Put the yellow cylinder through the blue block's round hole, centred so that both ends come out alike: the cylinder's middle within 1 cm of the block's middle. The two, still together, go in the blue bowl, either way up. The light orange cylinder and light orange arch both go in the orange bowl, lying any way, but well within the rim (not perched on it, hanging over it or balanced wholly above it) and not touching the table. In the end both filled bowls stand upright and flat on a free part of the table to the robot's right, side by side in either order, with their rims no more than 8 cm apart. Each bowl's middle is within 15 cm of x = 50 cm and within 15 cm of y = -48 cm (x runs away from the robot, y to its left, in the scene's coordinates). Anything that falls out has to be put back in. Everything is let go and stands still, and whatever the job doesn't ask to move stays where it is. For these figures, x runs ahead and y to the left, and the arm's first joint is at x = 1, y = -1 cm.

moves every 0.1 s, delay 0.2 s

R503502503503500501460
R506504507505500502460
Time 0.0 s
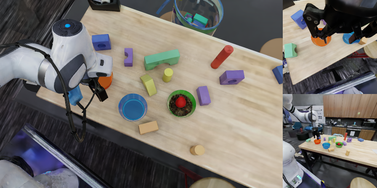C572 R453691311498599486433510574089e407577220

R515508516512500505460
R522513524519501508464
R526515526521501509474
R527516525521501509484
R520513520516500507494
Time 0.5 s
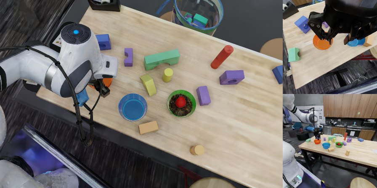C572 R457692316494600497433498574051e409577221

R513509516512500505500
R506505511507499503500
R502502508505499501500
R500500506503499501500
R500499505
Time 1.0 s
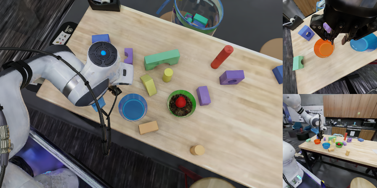C572 R463696321486598513435481573040e413577224

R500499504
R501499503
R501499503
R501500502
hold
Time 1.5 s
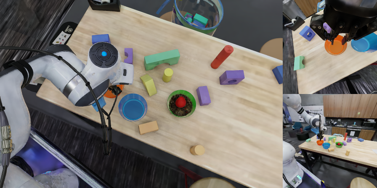C572 R463696322486598515434480573040e414577224

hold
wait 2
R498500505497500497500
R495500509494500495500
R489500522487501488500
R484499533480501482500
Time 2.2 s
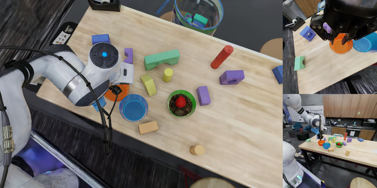C572 R463696322486598515434480572040e414577225

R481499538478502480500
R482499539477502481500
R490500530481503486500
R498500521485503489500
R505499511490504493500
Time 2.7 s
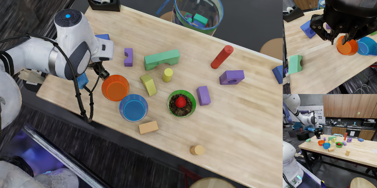C572 R455696333506600495431508572040e415578234

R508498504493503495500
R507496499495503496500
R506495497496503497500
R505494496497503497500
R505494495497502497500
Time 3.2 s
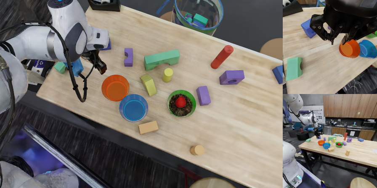C572 R454698338511599488432517572040e418580242

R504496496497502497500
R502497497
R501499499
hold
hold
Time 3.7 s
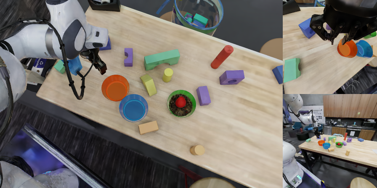C572 R455696337514598484435521573040e418580242

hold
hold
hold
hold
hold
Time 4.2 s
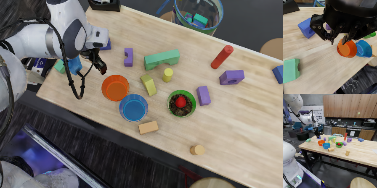C572 R455696337514598484435521573040e419580243

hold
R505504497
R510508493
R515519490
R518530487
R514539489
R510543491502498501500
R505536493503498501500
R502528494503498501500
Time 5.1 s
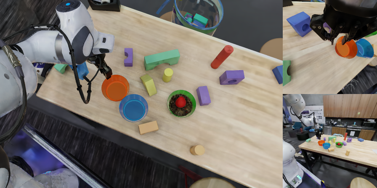C572 R460704334514597482436523573040e421580245

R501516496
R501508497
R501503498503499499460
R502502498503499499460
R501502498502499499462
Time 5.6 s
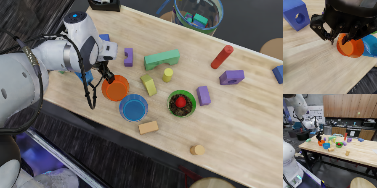C572 R461712333513598482435522572039e424582248

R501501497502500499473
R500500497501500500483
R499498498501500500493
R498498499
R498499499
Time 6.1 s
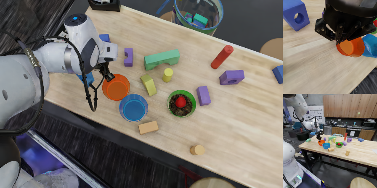C572 R462712333514598484435521573002e424582248

R498500500
hold
hold
hold
hold
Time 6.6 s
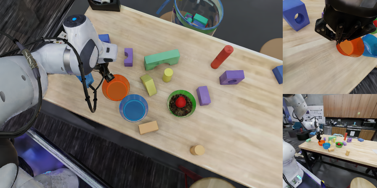C572 R461712332514598485434521573002e423581247

R499494501
R499489500
R499474500
R499461499
R499454498
R499452497
R499462497
R499472497
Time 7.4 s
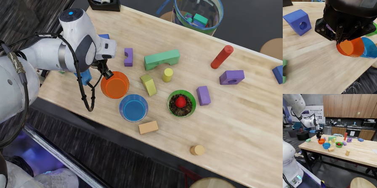C572 R461703333514598486435519573002e420580243

R499484498
R499492499497500501498
R500496499497500501498
R500497499497500501498
R500496500
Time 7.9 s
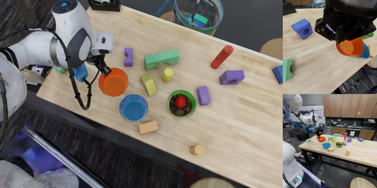C572 R461696332515598487435520573002e417579238

R500496500
R500497501
R500499502
R500501502
R499502502
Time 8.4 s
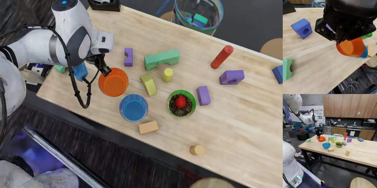C572 R461694332515598485435521573002e417579238

R499502501
R499502501
hold
hold
hold
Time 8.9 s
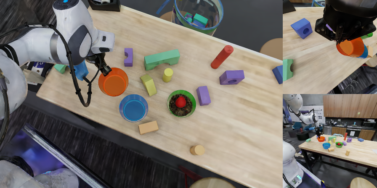C572 R461695332514598484434521573002e418579239

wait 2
R507496496
R512492493
R529482483
R544472474
R558462465
R565457459
R568457456
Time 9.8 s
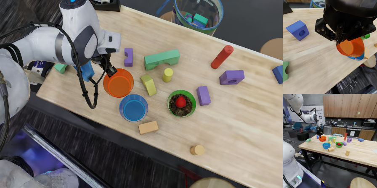C572 R469691329514598484435521573002e418578237

R569460455
R570467455
R572473455
R575480455
R577486454
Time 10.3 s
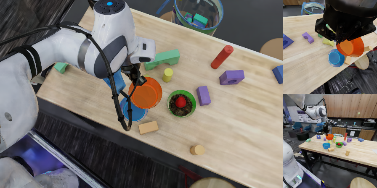C572 R495677314513598485435520573002e418578231

R579493455
R581498456
R583501457
R586503458
R588504459499498498498
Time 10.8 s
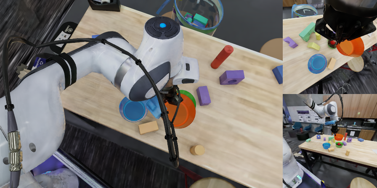C572 R522671296512598486435518574002e424578231

R589504460499498498498
R588510462
R588515463
R585529466
R582540467
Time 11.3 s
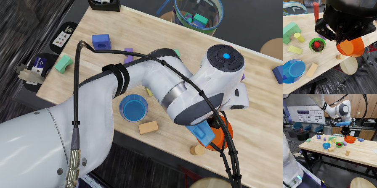C572 R550672279512598484434519573002e437582237

R573556472
R566568475
R553572482
R543572486500499497498
R531559493500499497498
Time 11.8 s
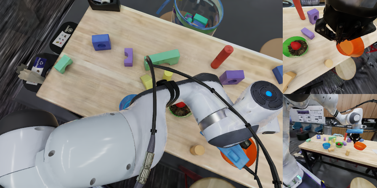C572 R574689267511598485434519573002e455592243

R521548497500499497498
R515531500500499497498
R511521501501499497498
R510510500501500496498
R509504500501500496498
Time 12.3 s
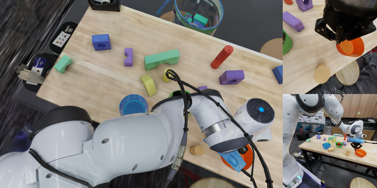C572 R581710264511598484434519573002e466601247

R508501500501500497498
R507500499501500497498
R507500499501500497498
R506501499
R503501499
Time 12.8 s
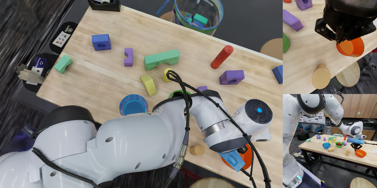C572 R582712265512598484434520572002e467602247

R501502499
hold
hold
hold
hold
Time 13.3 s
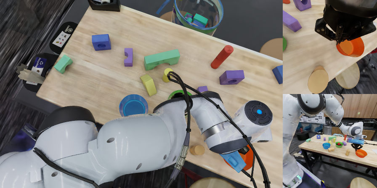C572 R583712264514598485434521573002e467602247

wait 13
R499499500500500500532
R499499500500500500532
R499499500500500500530
R499500500500500500520
R500500500500500500510
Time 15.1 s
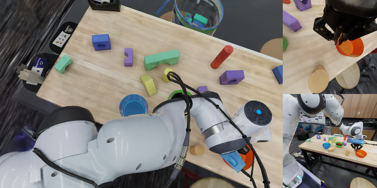C572 R583712264514598485434520573019e467602247

hold
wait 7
R500493500
R499486501
R494473504
R489463506500499501500
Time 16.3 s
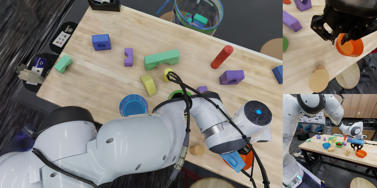C572 R583711264514598485434520573034e466601247

R467463513501495505500
R446467519502491509500
R424474526504486512500
R411479529505483513500
R404482531507482514500
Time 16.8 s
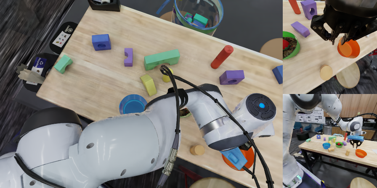C572 R577701269513599488431517570034e460596244

R401483530508481514500
R401483529508481514500
R402482529508481514500
R404482529508481514506
R405482529508482514506
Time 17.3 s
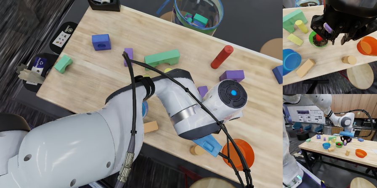C572 R546695282499600498416501555034e444585239

R415484526508483512505
R424485522507485511500
R440500516506488509500
R453513512505491507500
R469520507504494505500
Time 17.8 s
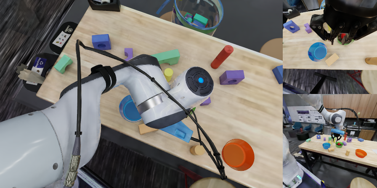C572 R515690293486599504408485536040e430580234

R482521505503497503500
R492513504503498502500
R498506504503499501500
R500501505
R501500506
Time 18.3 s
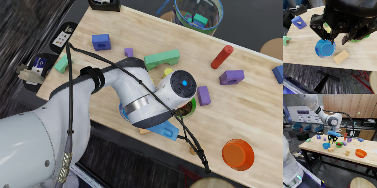C572 R505696294481598505407480531040e427579233

R501499506
R501499506
R501500504
R502500503
R502500501
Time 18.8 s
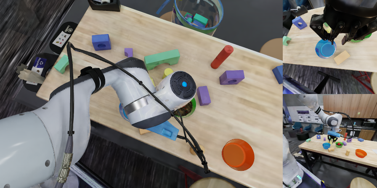C572 R505696295480598506407479531040e427579233

R502500501
hold
hold
hold
hold
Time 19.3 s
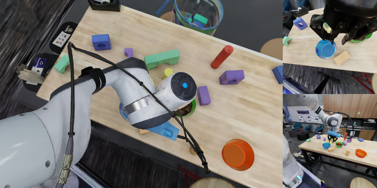C572 R505696295480598507407479530040e427579233

hold
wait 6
R500506499
R501511499
R500524500
R499534501
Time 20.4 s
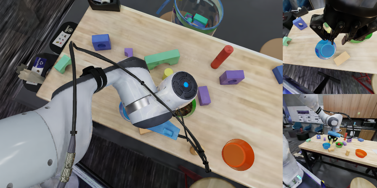C572 R505696296480598507407479530040e428579234

R495539501
R491539501
R491531500
R491523500
R493512499
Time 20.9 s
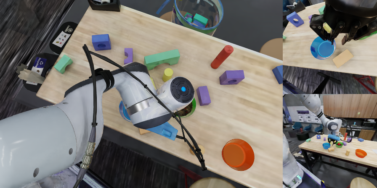C572 R505708296479598506407478531040e432581237

R494506499
R495502499500499499460
R496501499500499499460
R496501499500499499463
R496501499500499499473
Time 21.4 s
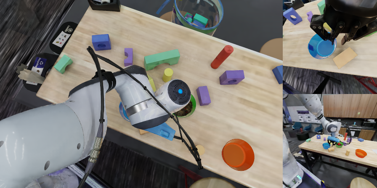C572 R504712296479598506407478531032e434581239

R496500499500499499483
R497500498500500499493
R497500498
R498501498
R498501498
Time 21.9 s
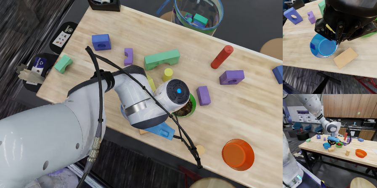C572 R504712297480598506407479530003e434581238

R499502498
R499502499
R500502499
R500502499
R500496499
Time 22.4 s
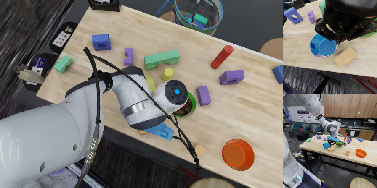C572 R503711296480598507407479530003e433581238

R500491499
R500476499
R500462498
R499453497
R500448497
R501455497
R501464496
R502476496
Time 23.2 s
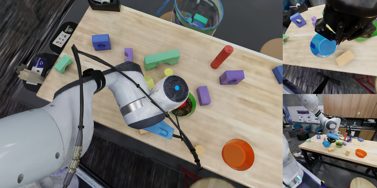C572 R503702297482598508406480529003e428579234

R502485496498501502498
R503489497498501502498
R503490497498501503498
R503490497498501503498
R503490497498501502498
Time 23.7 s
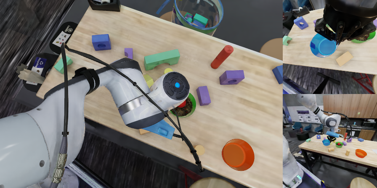C572 R502697297482598508406480529003e425578232

R503491498
R502494499
R501497499
hold
hold
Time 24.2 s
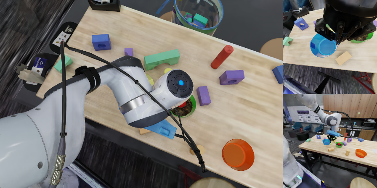C572 R503694296481598507407479530003e425578232

R500502500
R500502501
R500502501
R500502501
R500502501
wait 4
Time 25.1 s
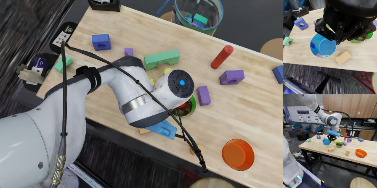C572 R503694296480598506407479530003e425578232

hold
R501492501
R502484500
R512465496500506500498
R520449490500512501498
R538441481500521501498
R553442474500528500498
R567456467500533500498
R576471464499535501498
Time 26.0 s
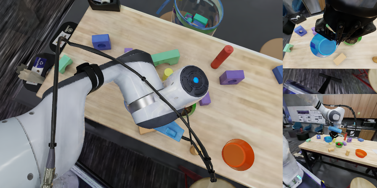C572 R511682294482598509412479542003e426578231

R582487464499535502498
R586497467500535503498
R588503470501535504498
R590504472501535504498
R582516476502536503498
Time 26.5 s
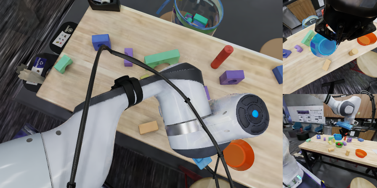C572 R539671279490598515438482576003e434581232

R575528480502537503498
R553551489502537502498
R537570496502537501498
R521578502502531500498
R509578503502526500498
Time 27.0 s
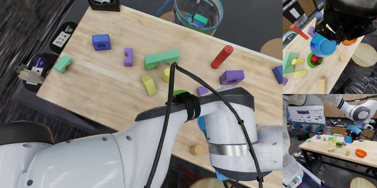C572 R565681269496598518478481596003e452588237

R502565503503517500498
R499552503503510500498
R499535503503506499498
R500524503503504499498
R500512503503503498498
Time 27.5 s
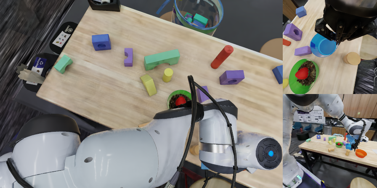C572 R569707269499598518502482598003e461595241

R499506503503502499498
R499503502502502499498
R498503502502501499498
R498503502502501499498
R498503502502501499498
R498503502
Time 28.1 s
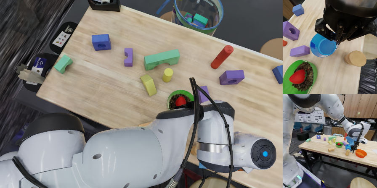C572 R570711269500598519504481598003e462596242

R497502501
R497502500
R497501499
R497501499
R497501499
